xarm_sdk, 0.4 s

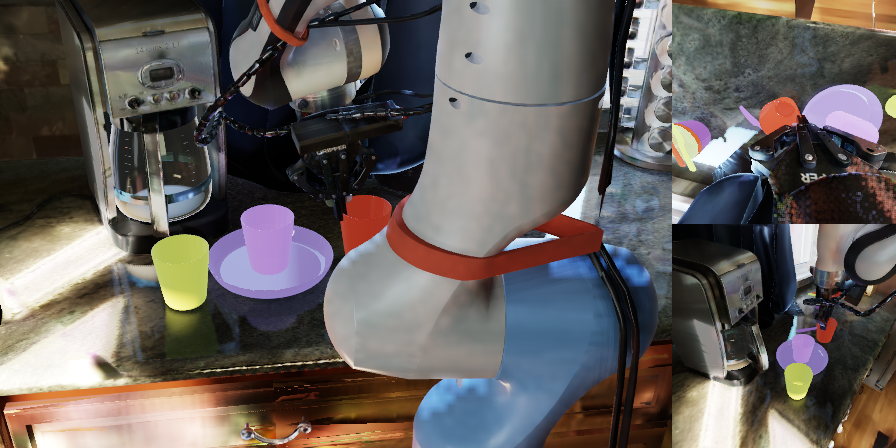R 481 68 101, 1 -14 -99, -17 98 -14, 3. Camera -485 170 639, 86 -9 -50, -10 -100 0
arm.set_servo_cartesian([481.2, 67.6, 100.6, -171.8, -0.7, -170.5])
arm.set_gripper_position(26)

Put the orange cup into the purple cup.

arm.set_servo_cartesian([478.3, 84.3, 184.9, -172.5, 0.1, -170.4])
arm.set_gripper_position(5)
